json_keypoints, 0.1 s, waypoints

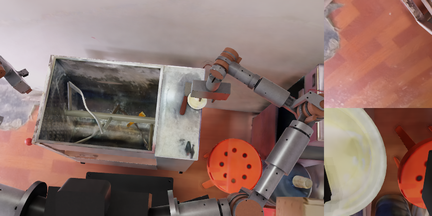R 450 -339 42, 1 -1 -100, -3 -100 1, 46. L 464 456 30, 0 0 -100, -68 -73 0, 72. Camera 34 -179 1265, 28 2 -96, 7 -100 0
{"right": {"points": [448.9, -337.9, 162.0, 451.2, -305.5, 41.9, 449.1, -371.6, 42.2]}, "left": {"points": [463.2, 456.1, 149.7, 432.5, 422.3, 29.6, 495.0, 489.7, 29.8]}}

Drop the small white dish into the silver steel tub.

{"right": {"points": [448.7, -335.6, 142.0, 451.1, -306.9, 21.8, 448.9, -366.2, 22.3]}, "left": {"points": [463.1, 456.0, 149.3, 432.5, 422.0, 29.2, 495.0, 489.4, 29.3]}}
